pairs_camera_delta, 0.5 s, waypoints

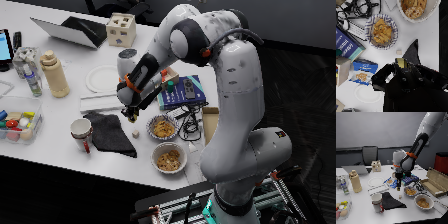R -146 19 1346, 0 66 75, -50 65 -57, 29. Camera 1159, 1 -66 -76

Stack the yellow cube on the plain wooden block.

position x=+6 y=+36 z=+19 rotation rx=+0.4 ry=+0.6 rz=+0.7 grip=-28
